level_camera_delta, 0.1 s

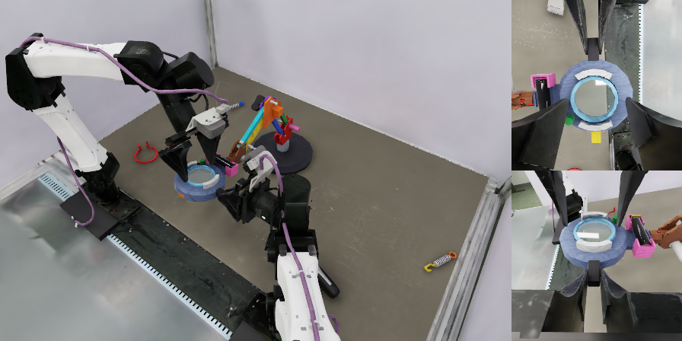R -70 582 473, -78 6 63, 63 16 76, 16. L -130 549 524, 43 75 -50, -62 -16 -77, 79. Camera 776, 0 73 68, 100 1 0

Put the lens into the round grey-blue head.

R500500500500500500484 L499498502501500502499
